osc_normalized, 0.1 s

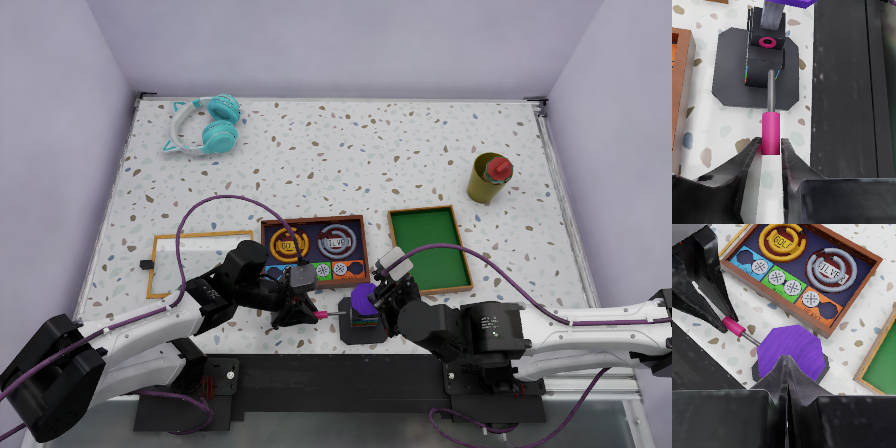R 109 -54 178, 67 59 -45, 66 -75 -2, 0. L 108 55 78, -3 -90 -45, -97 -8 21, 14. Camera -170 24 964, 48 -1 -88, 0 -100 1

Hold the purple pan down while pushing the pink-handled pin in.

[0.000, 0.000, 0.000, 0.000, 0.000, 0.000, 1.00, 0.005, -0.015, 0.002, 0.005, 0.005, -0.001, 1.00]
